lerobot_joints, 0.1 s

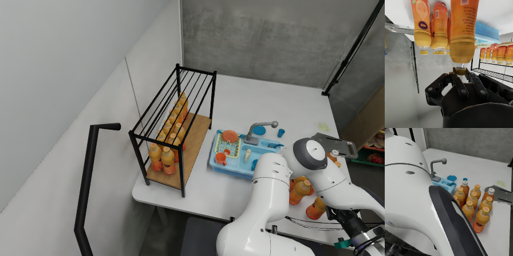R joints -8 85 -71 -135 133 31 -147, 314 -358 257, 93 34 -15, -35 94 -1, 31. Camera -149 173 1152, 65 9 -76, 13 -99 0
{"j1.pos": -8.1, "j2.pos": 84.5, "j3.pos": -71.2, "j4.pos": -135.0, "j5.pos": 132.7, "j6.pos": 31.1, "j7.pos": -147.4, "grip.pos": 36}

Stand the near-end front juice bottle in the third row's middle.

{"j1.pos": -7.9, "j2.pos": 79.9, "j3.pos": -66.1, "j4.pos": -133.0, "j5.pos": 138.5, "j6.pos": 41.1, "j7.pos": -143.4, "grip.pos": 0}
